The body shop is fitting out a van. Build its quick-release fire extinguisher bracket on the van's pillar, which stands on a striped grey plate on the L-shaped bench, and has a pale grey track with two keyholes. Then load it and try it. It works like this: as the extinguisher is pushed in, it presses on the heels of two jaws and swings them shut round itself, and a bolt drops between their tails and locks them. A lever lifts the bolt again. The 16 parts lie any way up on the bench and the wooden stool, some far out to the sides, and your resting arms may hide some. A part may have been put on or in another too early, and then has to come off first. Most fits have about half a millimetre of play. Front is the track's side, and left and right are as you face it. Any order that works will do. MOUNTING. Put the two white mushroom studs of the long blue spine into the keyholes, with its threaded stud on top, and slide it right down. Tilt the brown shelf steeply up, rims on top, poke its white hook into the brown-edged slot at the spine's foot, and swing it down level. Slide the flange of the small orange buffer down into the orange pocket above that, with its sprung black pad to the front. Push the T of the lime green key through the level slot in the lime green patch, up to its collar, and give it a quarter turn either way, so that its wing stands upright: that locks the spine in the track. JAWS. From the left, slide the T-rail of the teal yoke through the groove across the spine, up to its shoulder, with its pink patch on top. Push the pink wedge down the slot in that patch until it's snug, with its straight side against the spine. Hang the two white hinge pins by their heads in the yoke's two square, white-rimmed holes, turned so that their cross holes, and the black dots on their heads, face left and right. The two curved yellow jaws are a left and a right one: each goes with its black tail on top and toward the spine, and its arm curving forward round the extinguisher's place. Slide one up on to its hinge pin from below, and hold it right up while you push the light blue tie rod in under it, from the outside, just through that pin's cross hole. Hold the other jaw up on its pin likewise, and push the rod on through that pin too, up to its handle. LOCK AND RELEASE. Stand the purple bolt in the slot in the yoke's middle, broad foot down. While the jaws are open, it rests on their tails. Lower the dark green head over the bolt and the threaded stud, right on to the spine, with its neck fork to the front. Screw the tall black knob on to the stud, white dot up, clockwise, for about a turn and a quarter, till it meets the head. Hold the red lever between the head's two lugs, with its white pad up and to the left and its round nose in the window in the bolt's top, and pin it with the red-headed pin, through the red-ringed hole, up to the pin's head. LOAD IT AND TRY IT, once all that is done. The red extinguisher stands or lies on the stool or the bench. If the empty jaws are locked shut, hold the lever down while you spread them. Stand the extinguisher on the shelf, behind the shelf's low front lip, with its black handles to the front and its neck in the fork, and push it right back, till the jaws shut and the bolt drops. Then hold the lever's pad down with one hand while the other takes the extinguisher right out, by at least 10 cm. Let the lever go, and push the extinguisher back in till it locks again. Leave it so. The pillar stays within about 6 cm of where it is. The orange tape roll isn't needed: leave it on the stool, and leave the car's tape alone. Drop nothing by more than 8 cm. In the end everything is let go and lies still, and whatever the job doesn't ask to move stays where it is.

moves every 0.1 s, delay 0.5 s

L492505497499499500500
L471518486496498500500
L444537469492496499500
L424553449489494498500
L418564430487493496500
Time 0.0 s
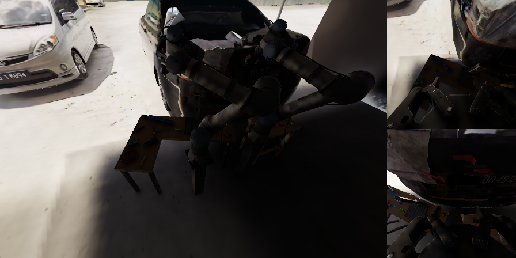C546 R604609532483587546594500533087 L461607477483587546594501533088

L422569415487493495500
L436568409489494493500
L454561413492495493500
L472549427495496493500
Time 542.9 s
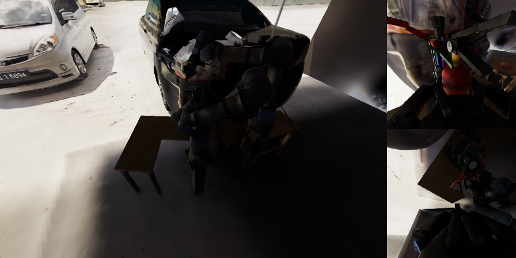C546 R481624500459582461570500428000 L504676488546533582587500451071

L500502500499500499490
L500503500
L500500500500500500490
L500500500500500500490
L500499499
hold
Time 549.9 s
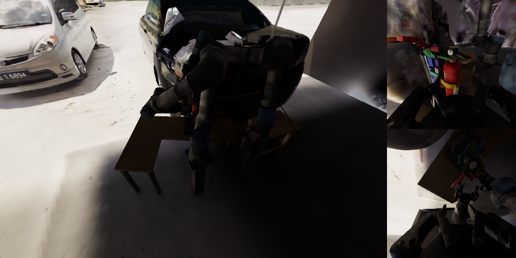C546 R481624500459582461570500428065 L489669474584534543546499411083

hold
hold
hold
hold
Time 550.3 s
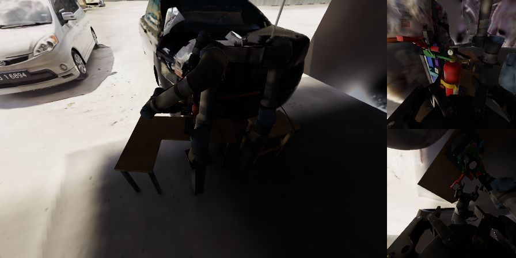C546 R481624500459582461570500428087 L489669474584534543546499411083

hold
hold
hold
hold
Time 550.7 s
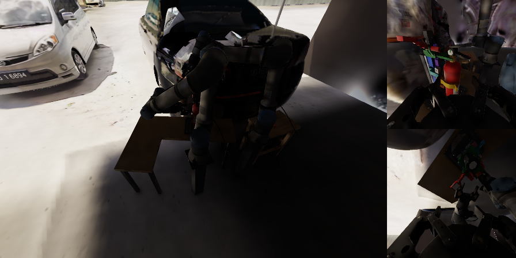C546 R481624500459582461570500428087 L489669474584534543546499411083

hold
hold
hold
hold
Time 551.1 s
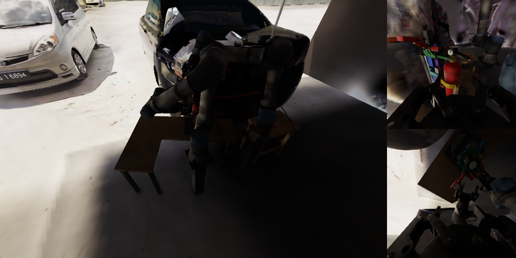C546 R481624500459582461570500428087 L489669474584534543546499411083

hold
hold
hold
hold
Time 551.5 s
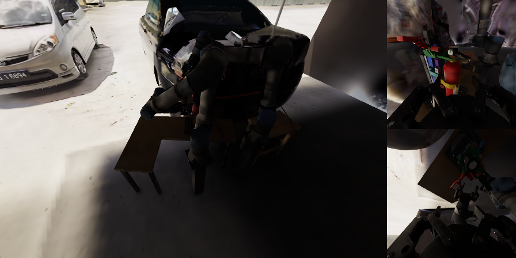C546 R481624500459582461570500428087 L489669474584534543546499411083

done
